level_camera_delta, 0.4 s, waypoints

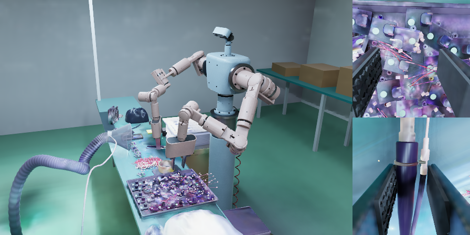R -111 846 1786, 7 100 -1, -5 -1 -100, 25. L 9 789 1428, -9 96 26, 94 0 34, 48. Camera 891, 0 34 94, 100 0 0

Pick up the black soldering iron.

R523499501499531496475 L500500500500500500499
